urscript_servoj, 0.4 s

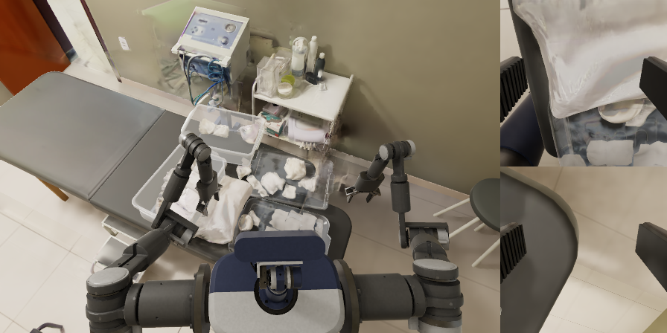R joints -58 64 89 -103 33 134 11, 453 -412 117, -4 2 -100, -2 -100 -2, 75. L joints -131 -99 122 -100 157 -142 72, 408 207 189, -7 4 -100, 86 -50 -8, 74. Camera -134 47 1276, 56 0 -83, -3 -100 -2
servoj([-1.0156, 1.1238, 1.5461, -1.7941, 0.5730, 2.3450, 0.1962]) # right
rq_move(0) # right
servoj([-2.2798, -1.7309, 2.1268, -1.7509, 2.7360, -2.4849, 1.2641]) # left
rq_move(2) # left

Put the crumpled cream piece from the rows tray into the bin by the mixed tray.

servoj([-2.2752, -1.7912, 2.4555, -1.6599, 2.7448, -2.3122, 1.2747]) # left
